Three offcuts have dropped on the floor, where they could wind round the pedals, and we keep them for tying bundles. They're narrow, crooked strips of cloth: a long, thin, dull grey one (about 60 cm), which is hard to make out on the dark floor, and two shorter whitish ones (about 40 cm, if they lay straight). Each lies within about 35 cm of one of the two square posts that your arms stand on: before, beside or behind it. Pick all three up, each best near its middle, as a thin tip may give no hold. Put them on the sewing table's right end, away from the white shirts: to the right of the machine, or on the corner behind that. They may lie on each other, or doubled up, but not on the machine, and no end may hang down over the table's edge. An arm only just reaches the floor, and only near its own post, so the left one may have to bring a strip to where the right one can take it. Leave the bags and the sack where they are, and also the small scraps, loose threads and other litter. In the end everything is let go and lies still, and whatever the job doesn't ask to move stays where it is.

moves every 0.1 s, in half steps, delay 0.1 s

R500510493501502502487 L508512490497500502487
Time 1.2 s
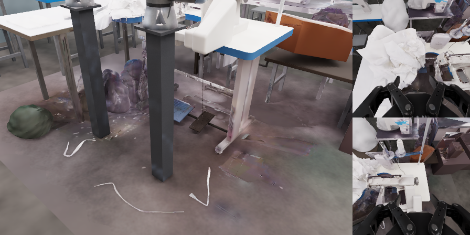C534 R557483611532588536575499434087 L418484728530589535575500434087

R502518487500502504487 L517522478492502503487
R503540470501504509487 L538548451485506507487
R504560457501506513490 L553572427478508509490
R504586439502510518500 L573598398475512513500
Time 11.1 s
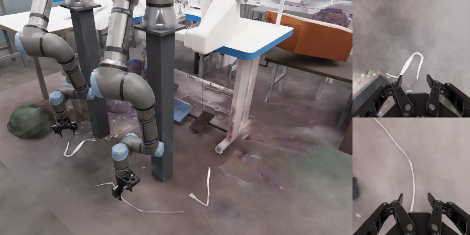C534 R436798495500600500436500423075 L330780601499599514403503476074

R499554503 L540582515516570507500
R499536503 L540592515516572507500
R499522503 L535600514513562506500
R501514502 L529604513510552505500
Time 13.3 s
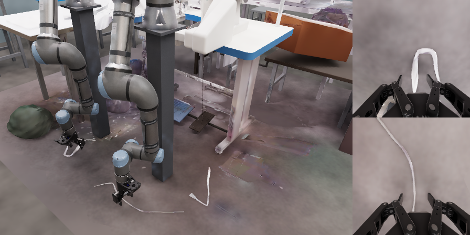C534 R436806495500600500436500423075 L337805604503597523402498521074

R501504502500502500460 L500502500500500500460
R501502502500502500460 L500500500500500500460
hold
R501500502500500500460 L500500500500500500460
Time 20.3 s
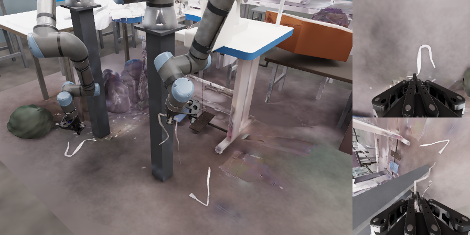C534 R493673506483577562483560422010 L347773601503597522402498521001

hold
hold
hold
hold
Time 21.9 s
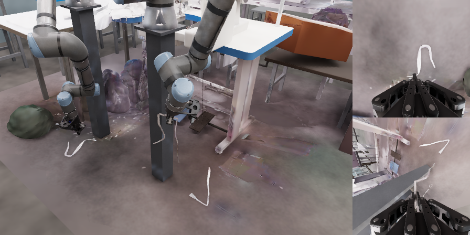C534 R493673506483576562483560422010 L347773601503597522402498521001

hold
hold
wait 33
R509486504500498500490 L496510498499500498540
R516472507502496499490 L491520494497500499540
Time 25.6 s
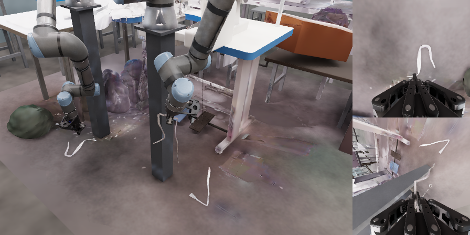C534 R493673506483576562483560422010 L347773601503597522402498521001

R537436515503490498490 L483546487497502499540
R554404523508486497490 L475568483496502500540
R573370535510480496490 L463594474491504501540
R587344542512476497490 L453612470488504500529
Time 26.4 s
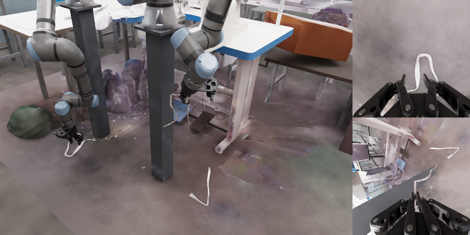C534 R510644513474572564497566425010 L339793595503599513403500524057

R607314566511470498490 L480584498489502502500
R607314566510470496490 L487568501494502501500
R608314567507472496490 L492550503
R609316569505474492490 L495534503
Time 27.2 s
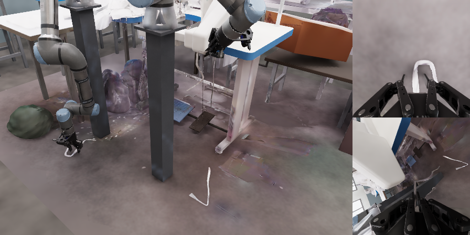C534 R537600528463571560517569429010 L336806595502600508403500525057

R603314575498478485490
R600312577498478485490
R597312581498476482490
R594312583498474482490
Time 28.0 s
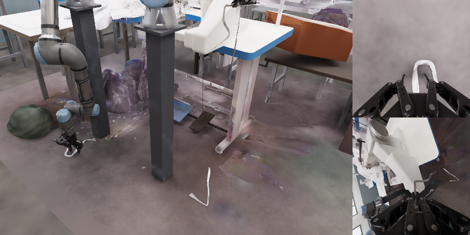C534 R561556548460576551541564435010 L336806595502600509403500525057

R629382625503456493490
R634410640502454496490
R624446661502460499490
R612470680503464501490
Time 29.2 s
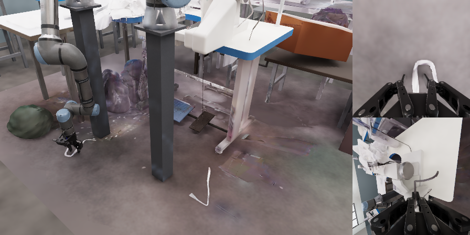C534 R595555606449577539559564452010 L336806595502600509403500525057

R572666632
R574666626
R573658622
R573652617
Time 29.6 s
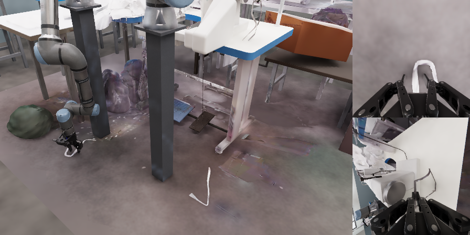C534 R604574622449576539559564452010 L336806595502600509403500525057

R571640614
R570630609
R568616606
R565606601
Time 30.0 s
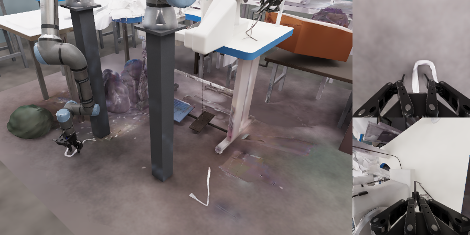C534 R612590635449576539559564452010 L336806595502600509403500525057

R564590595
R560580590
R556568583
R552558576
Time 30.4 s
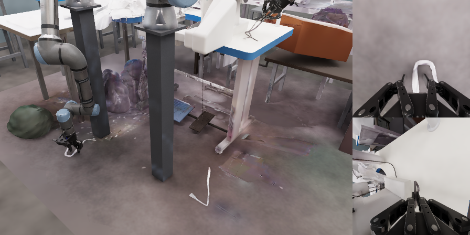C534 R620600647449577539560564452010 L336806595502600509403500525057

R546548566
R541542559
R535534549
R530528540
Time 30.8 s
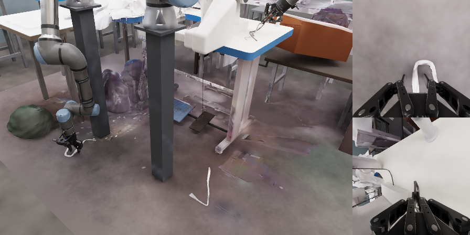C534 R626606655449577539560564452010 L336806595502600509403500525057

R523522530
R518516522
R511512514
R507508507
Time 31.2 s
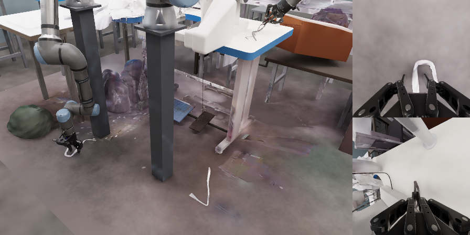C534 R629607658449577539560564452010 L336806595502600509403500525057

R503508505
R501506502
R500506500
R500506500
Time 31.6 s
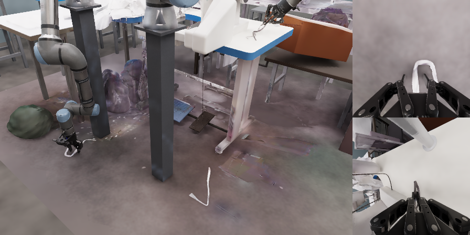C534 R629608659449577539560564452010 L336806595502600509403500525057

R500504500
hold
hold
hold
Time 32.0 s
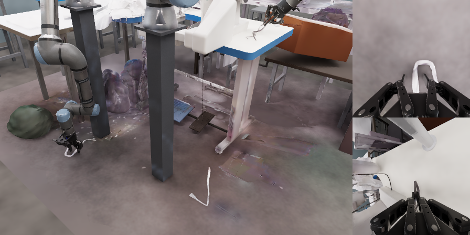C534 R629608659449576539559564452010 L336806595502600509403500525057

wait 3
L500498500
hold
R500500500500500500525 L500498500500500500460
R500500500500500500525 L501498497498500501460
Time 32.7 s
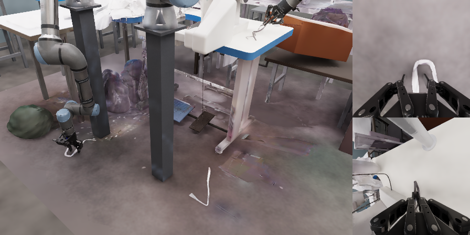C534 R629608659449576539559564452010 L336806596502600509403500525057

R500500500500500500525 L500498496498500501460
R500500500500500500525
R500500500500500500518 L501500497500500500460
L500500500500500500471
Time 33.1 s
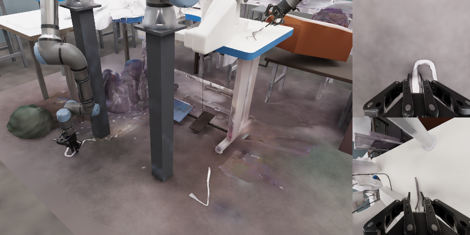C534 R629608659449576539559564452035 L336806595502600508403500525018

L500500500500500500482
L500500500500500500482
L500500500500500500483
hold
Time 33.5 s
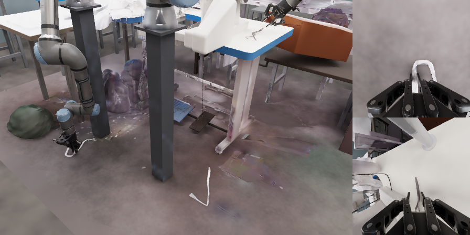C534 R629608659448576539559564452035 L336806595502600508403500525018

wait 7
R506488491 L500498500
R514478484 L500496500
R524454452 L501492502
R538430420 L501488502
R539412377 L503480501
R538404342 L504474500
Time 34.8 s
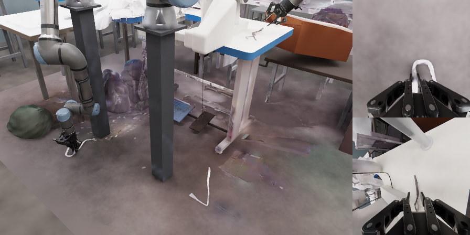C534 R632603653448576539559565452035 L336805595502600508403500525017

R531404316 L511466498
R523408298 L515458498500500500485
R517414292 L526454496500500500490
R510422289 L532450494500500500492
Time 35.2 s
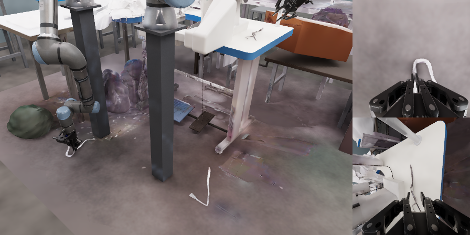C534 R635592631448576539559565452035 L337801595502600508403500525009

R506436320 L535456495500500500492
R501450351 L532464494500500500492
R500466398 L524476497
R499478437 L515486498
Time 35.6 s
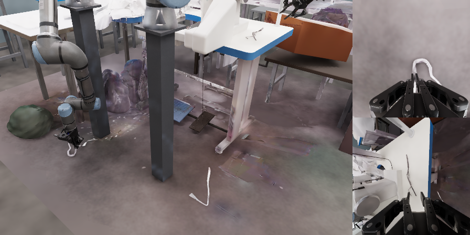C534 R636585610448576539559565452035 L341796594502600508403500525009

R499486465 L509492499
R501492483 L504496500
R501494490
R501496494
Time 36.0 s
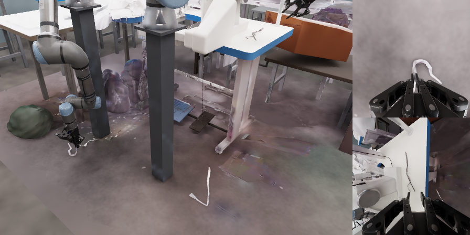C534 R636584606448576539559565452035 L342795594502600508403500525009

R501496497
hold
hold
hold
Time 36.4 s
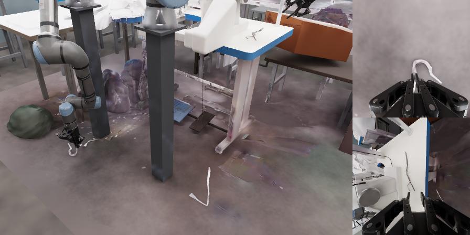C534 R636583606449576539559564452035 L342795594502600508403500525009

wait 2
R497516492500498500540 L504500495502500499492
R494530483500498500540 L511502491
R485566460502494499540 L524502482506498499492
R477600437502492499540 L540502473508498497492
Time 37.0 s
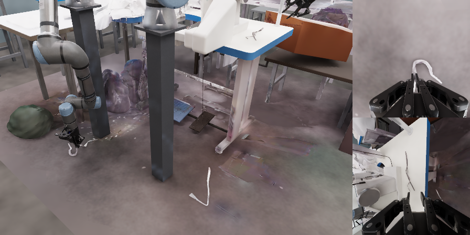C534 R636585604449577539560564452046 L343795594502600509403500525009

R466638415502490499529 L562506466509496499492
R458662399503490498514 L581508459511496498492
R452680389503490498500 L601512458507496500492
R447688385506490499500 L617514460504496500492
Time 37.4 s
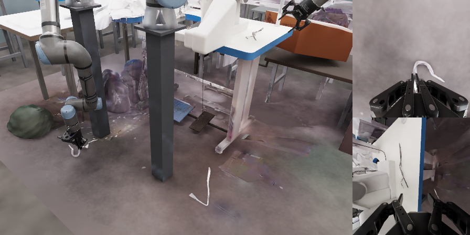C534 R632601594448577537562564455075 L351795589503599513403500523009

R443694382506488499500 L628518467498494501492
R442696383505488497500 L636520477494494499492
R439696383505488497500 L638518487490494499492
R439696383506490494500 L642516490488494500492
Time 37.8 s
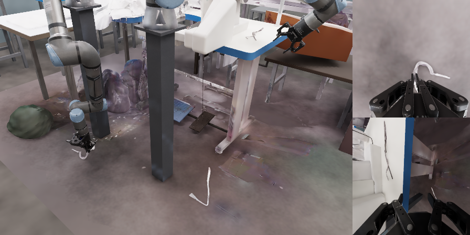C534 R626623580447576537565565460075 L366797585502599512402500521009

R436696382506490494500 L644512493488494500492
R434698383505488492500 L644508493488494500492
R433698384504488491500 L642504494488494500492
R433698384504488491500 L641502492489494502492
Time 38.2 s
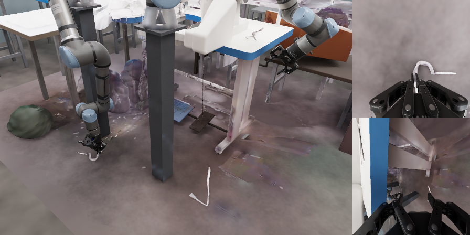C534 R619647566448577536569563464075 L384799583502600507402501518009

R432698387503488489500 L638504492489496502492
R430698388503488486500 L634508492490496504492
R427696390503486486500 L623512494492498503492
R425696391502486485500 L614516495493498504492
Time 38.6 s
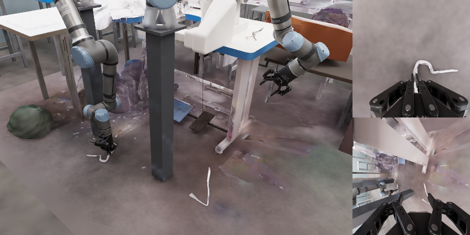C534 R611670553450579534574560469075 L400799582501600502401501516009

R422696393500486486500 L599520497495498503492
R420698394500488486500 L588522497
R416698399499488484500 L570522499
R413698401499488484500 L557522497
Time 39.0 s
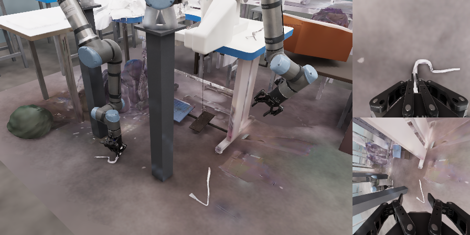C534 R602693540453582532579555473075 L413801581500600500401500516009

R409698406498488482500 L541518498
R407698407498488482500 L529514498
R405698411498490482500 L519510500
R401698413499490479500 L510506501
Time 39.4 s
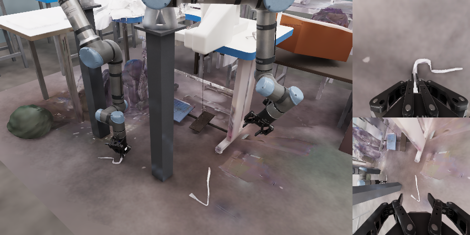C534 R592717528458586529584549477075 L418803581500600500401500516009

R400698414498490478500 L503504501
R400698414497490476500
R397696413496488474500
R396694412495488473500 L497502502
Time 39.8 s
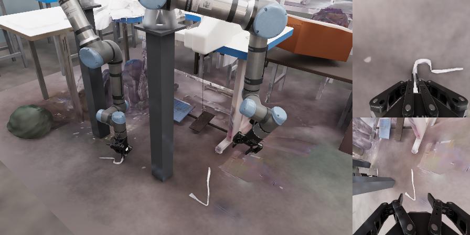C534 R581740518465590527589541480075 L419804581500600500401500516009

R394692408493486469500 L497502502
R391688408491486466500
R387688410488484462500
R384688416485484460500
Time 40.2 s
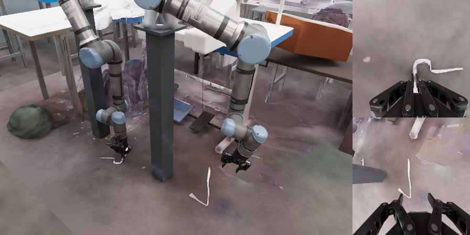C534 R569763507476594522595528485075 L418804581500600500401500516009

R386690441482482459500
R387694466477482460500
R406680516479484466500
R424666556479486470500
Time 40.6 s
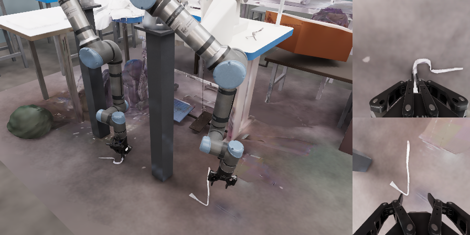C534 R557786500491599514599510490075 L418804581500600500401500516009

R445634586485490479500
R463608603490494485500
R475576589495496492500
R482552573497498495500
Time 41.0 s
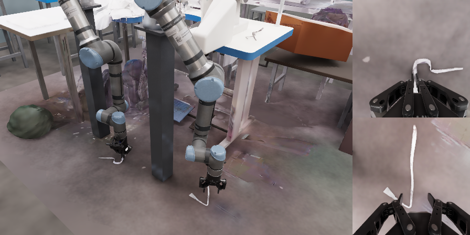C534 R551802510499600507600501494075 L418804581500600500401500516009

R487532551
R491520534
R492512521
R494508513
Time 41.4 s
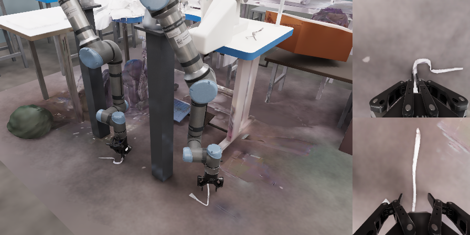C534 R550805516501600507600500494075 L418804581500600500401500516009

R493504507
R493504504
R494502501
R494502501
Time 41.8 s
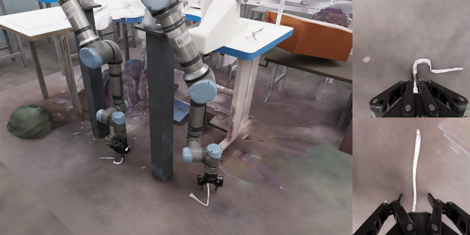C534 R550806517501600507600500494075 L418804581500600500401500516009

R494502501
R496502500
hold
hold
hold
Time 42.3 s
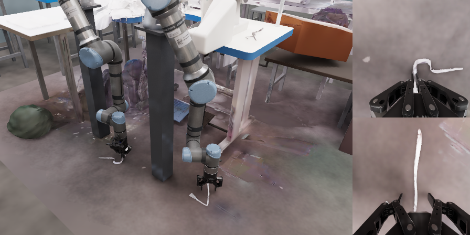C534 R549806517500600507600500494075 L418804581500600500401500516009

hold
R502498499500500500460 L500500500500500500531
R502498499500500500460 L500500500500500500531
R502498499500500500460 L500500500500500500531
L500500500500500500531
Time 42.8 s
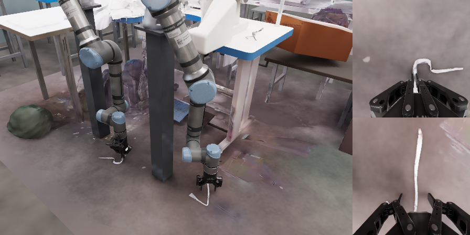C534 R549806517500600507600500494063 L418804581500600500401500516017

R504498500502500499460 L500500500500500500522
R504500500502500499460 L500500500500500500506
R503500501502500499465
R503500501500500500466
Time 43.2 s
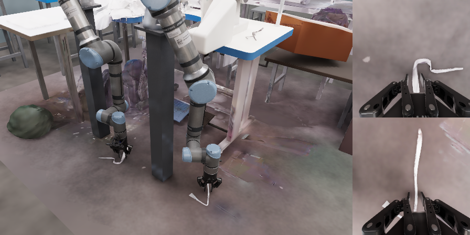C534 R550806517500600507600500494027 L418804581500600500401500516040

R500500500500500500473
R498502501500500500486
R497502502500500500490
R498502501500500500490
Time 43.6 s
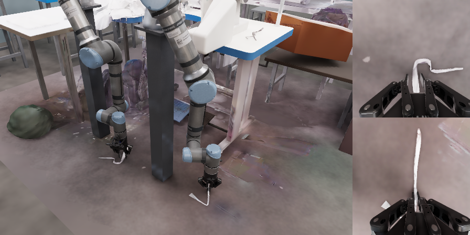C534 R550806517501600507600500494010 L418804581500600500401500516040

R494502501500500500490
R494500501
R496500500
hold
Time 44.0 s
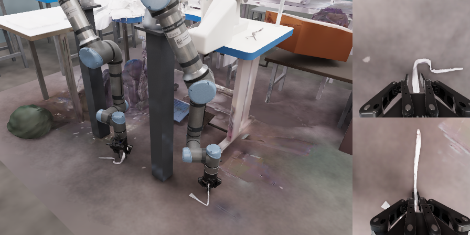C534 R550806517501600507600500494010 L418804581500600500401500516040

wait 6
R504496491 L500494500
R504492483 L500488500
R503480460 L493470497500502500500
R505468443 L486454497
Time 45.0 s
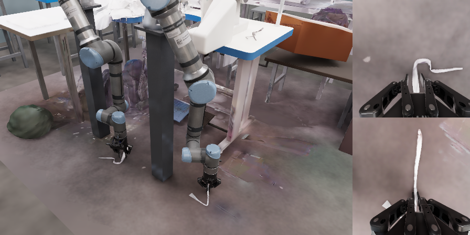C534 R549805516501600507600500494010 L418803581500600500401500516040

R503446418500502504490 L445440492502514499500
R503428399501504506491 L405430488503522498500
R506400395504506510492 L357444490503534498500
R507378394506508513492 L323460492505542497500
